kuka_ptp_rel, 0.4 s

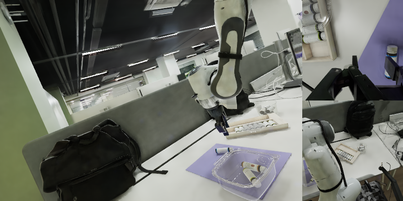R joints 20 23 -14 -128 -28 153 7, 559 21 103, 12 -30 -95, -39 86 -32, 50. Camera 63 607 411, 88 -46 -6, -45 -81 -37

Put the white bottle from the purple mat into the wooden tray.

PTP_REL {A1 -7.26, A2 1.78, A3 7.87, A4 4.39, A5 9.89, A6 -3.05, A7 -10.32}
GRIP(49.8)
